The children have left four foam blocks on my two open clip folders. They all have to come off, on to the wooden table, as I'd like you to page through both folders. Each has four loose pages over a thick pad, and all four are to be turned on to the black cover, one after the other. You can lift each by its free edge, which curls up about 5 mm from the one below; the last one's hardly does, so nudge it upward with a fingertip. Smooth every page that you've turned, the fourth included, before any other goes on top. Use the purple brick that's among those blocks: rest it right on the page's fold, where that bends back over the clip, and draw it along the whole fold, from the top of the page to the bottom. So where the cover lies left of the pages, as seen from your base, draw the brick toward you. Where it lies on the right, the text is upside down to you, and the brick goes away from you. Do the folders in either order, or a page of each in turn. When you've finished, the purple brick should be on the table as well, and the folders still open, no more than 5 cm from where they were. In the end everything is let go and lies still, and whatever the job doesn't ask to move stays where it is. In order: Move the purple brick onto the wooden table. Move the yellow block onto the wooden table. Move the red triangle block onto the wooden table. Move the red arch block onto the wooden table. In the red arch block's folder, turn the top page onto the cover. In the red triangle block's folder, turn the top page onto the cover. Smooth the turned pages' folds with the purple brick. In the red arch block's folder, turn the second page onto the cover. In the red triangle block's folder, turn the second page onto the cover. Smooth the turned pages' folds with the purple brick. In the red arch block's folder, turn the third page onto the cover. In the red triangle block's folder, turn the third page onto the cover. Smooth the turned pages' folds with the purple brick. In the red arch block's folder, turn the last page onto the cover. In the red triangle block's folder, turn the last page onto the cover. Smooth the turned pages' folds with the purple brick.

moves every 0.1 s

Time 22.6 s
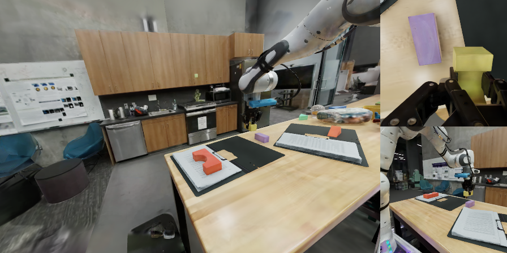C517 R589572443500600503401501485030e612465332

R529503527
R530504528497500500490
R531504529497501500490
R534504532497501501490
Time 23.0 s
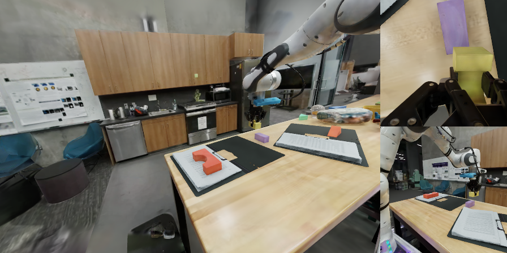C517 R599572450501600503401501489030e614468336

R528504528
R530508528497500501490
R532511529497501501490
R535513532498501501490
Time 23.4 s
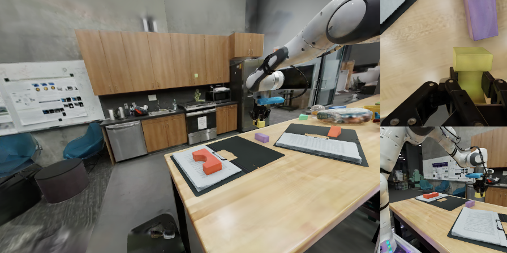C517 R608573457501600503400501493030e616472341

R528512527
R519522521
R509528514497498501490
R504532510497497501490
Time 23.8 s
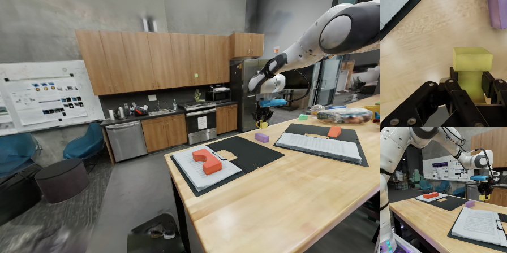C517 R615577461501600502400501495030e617476345

R502531510498497501490
R503527511499497501490
R504522512500497501490
R504517512501497501490
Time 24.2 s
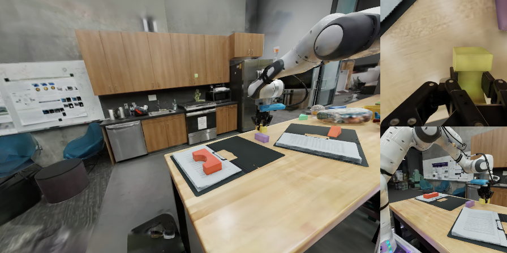C517 R615584461501600500400501496030e616479348

R503514511501497501490
R503514510501497502490
R502514509500497502490
R502515508500497502490
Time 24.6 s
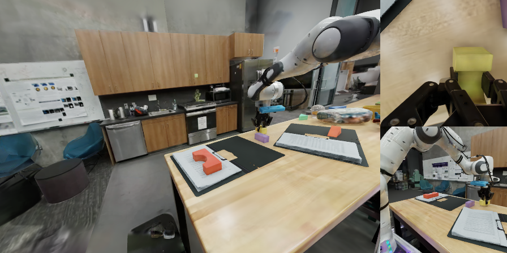C517 R615587461501600500400501496030e616480349

R502515508500497501490
R502512509500497501490
R502509508501497501490
R502507509501497501490
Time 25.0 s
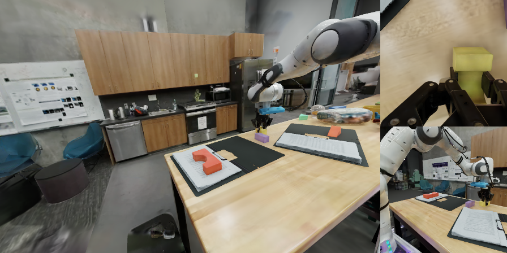C517 R615589462501600500400501496030e616481350

R502506508501497501490
R502506507500497501490
R502506507500497501490
R501506507500497501490
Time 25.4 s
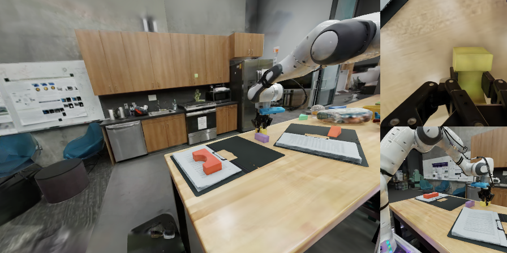C517 R616589462501600500400501495030e616481350

R500504506
R499502504
R499501502
hold
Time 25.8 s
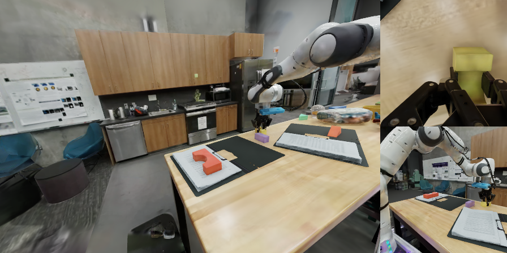C517 R616590464501600501400501493030e617482351

hold
hold
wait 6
R499500498499500501534
R499500498500500501534
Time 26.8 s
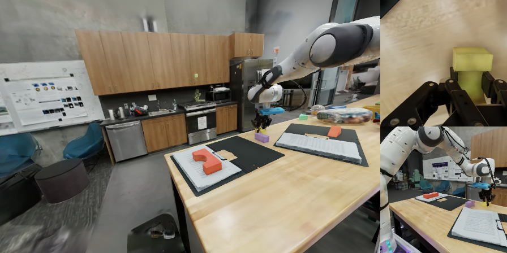C517 R616590464500600501400500493034e617482351

R500476498500500500534
R501453498500500500526
R516438494500505500517
R531431488500509499508
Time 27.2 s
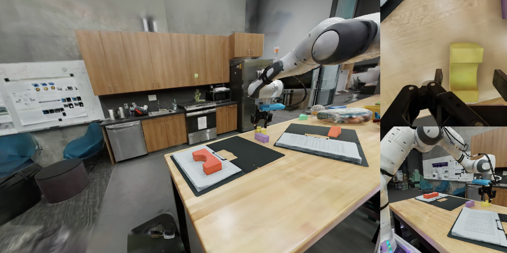C517 R616581464499600501400499494064e618480350

R545448483500514499500
R551468480499517499500
R551486477499518499500
R536497480499515500500
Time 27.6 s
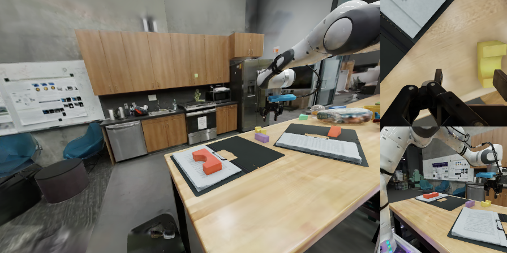C517 R631572461500600501400500507065e622475345

R533499479499515500500
R534497480500516499500
R540494479501517499500
R532492483502514499500
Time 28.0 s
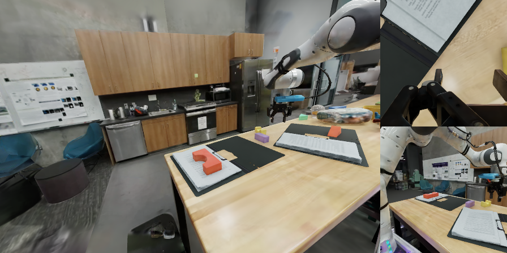C517 R641573457500600498402500519065e624474344

R535492483502515499500
R537492483503516499500
R542493482503518499500
R533494485503514500500
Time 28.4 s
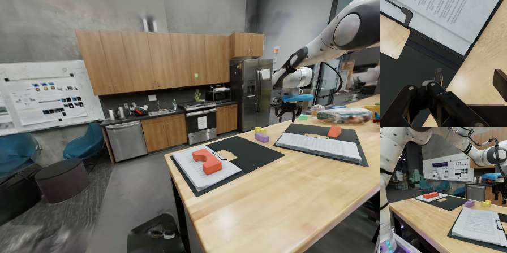C517 R653573453500600498405500531065e627473342

R534494484502515500500
R536494483502516499500
R541494482502518499500
R532494485502514499500
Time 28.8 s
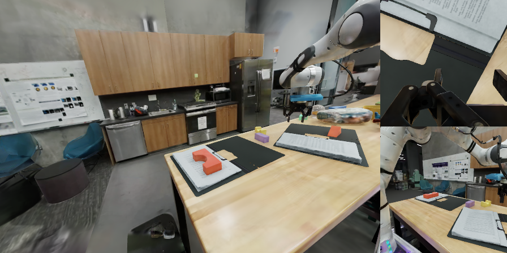C517 R664573450500600498410500543065e630472341

R533494485503515499500
R536494485503516499500
R541494483503518499500
R532493486502515499500
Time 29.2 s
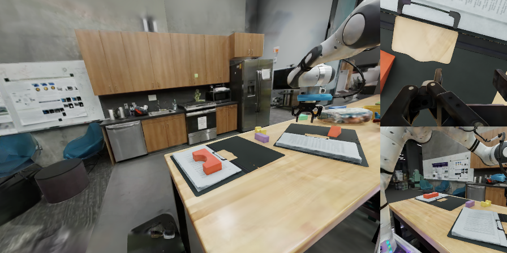C517 R675573446500600498416500554065e632472341

R534493485502515499500
R535494485502516499500
R541494484502517499500
R533495487502514499500
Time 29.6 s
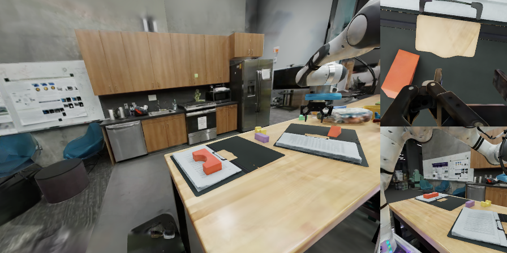C517 R686573442499600499423500564065e635472340

R535496487502515499500
R537497487501516499500
R540497486501517498500
R534498489501515498500
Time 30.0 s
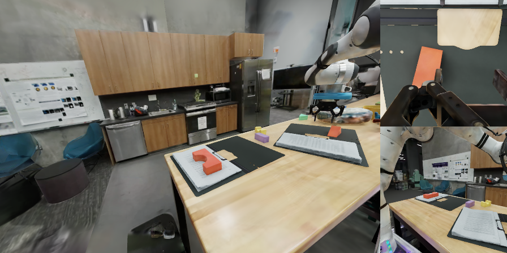C517 R696573438499600499432500573065e638472340

R531498492501513498500
R527497495501512499500
R526497497501511498500
R524496497501511498500
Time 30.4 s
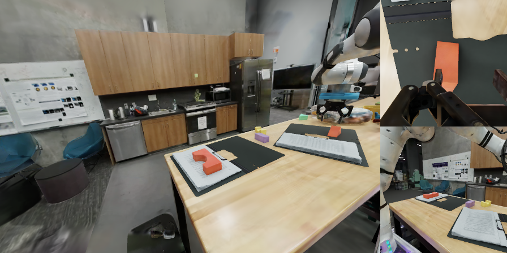C517 R703573435499600500439499579065e640472340

R522496498500510498500
R518496499500508498500
R516496499500507499500
R515496499500507499500
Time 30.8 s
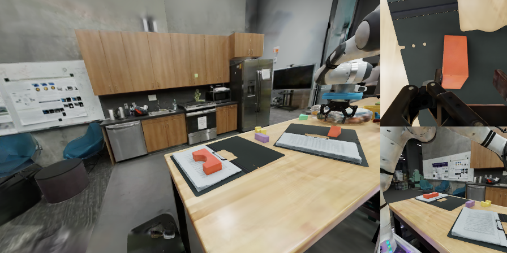C517 R707573434499600500442499582065e641473340

R515496498500507499500
R515496498500507499500
R512495498500506499500
R509495499500505499500
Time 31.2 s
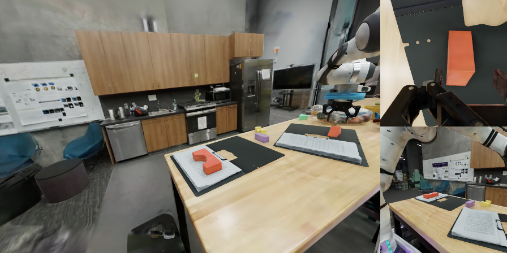C517 R710573434499600501445499583065e642474340

R506495500499505499500
R505495500499504499500
R505495500499504499500
R504495500499504499500
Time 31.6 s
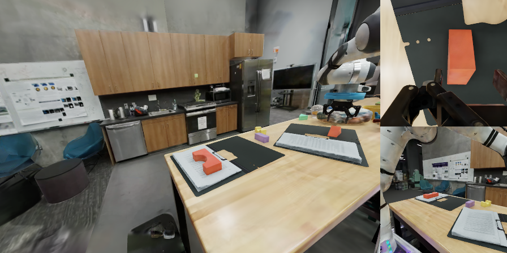C517 R711573434499600501446499584065e642474341

R504495499499503499500
R503497499
R502499499
hold
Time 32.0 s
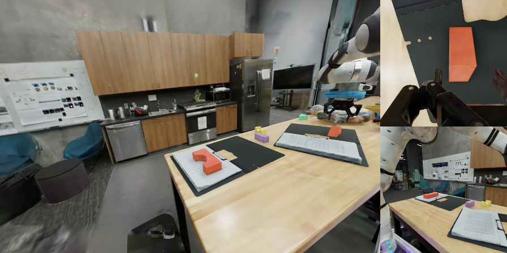C517 R711572434500600500448499585065e642474341

hold
hold
R499511499
R499519500
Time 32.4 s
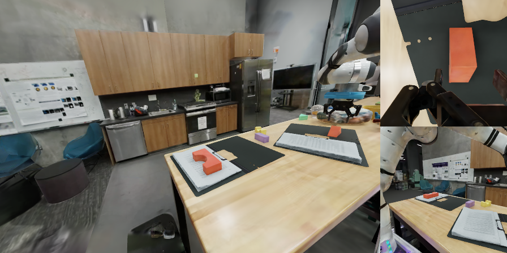C517 R711573434500600500448500585065e642475341

R500525500
R501522500
R501520502
R500517503503500499500
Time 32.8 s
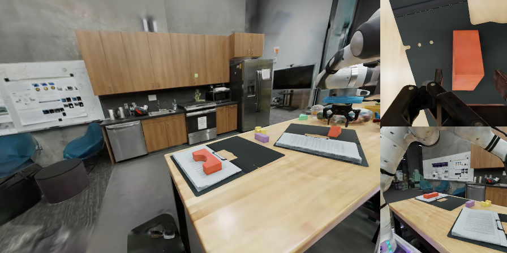C517 R712579433500600497448503585065e643477344

R499515503503500499500
R498513503504500500500
R497513502504500500500
R497512502504500500500
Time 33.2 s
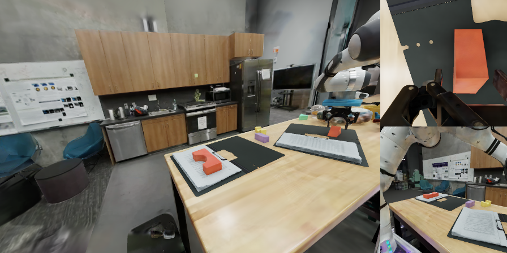C517 R712583433501600497448503585065e643478345

R496512502504500501500
R496512502504500501500
R496509503504500501500
R497506503504500501500
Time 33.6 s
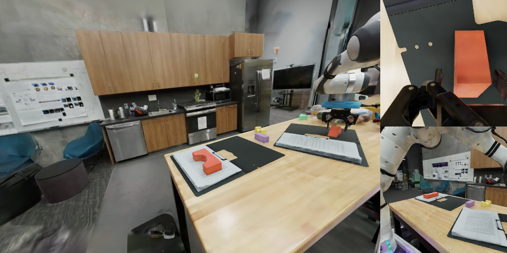C517 R712585433501600497448503585065e643479345

R497504503504500501500
R497503503504500501500
R497502503504500501500
R497502503504500501500
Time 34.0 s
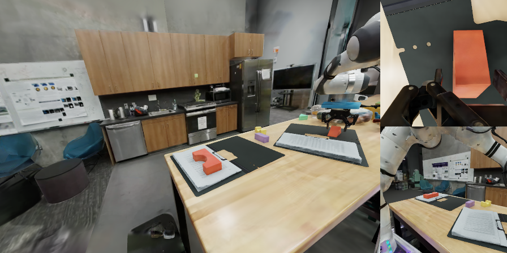C517 R712586434501600498448502586065e643479346

R497502501503500501500
R498501499
R499499498
R499497498
